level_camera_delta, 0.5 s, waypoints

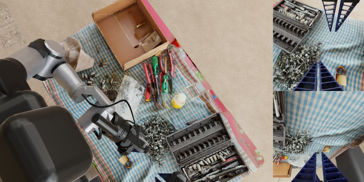R 84 1181 -90, -35 89 29, -64 0 -76, 15. L 28 1180 8, 59 68 -44, -59 -2 -81, 7. Camera 1274, 0 98 20, 100 0 0

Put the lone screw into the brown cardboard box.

R501499505504487484554 L493483575503486508493
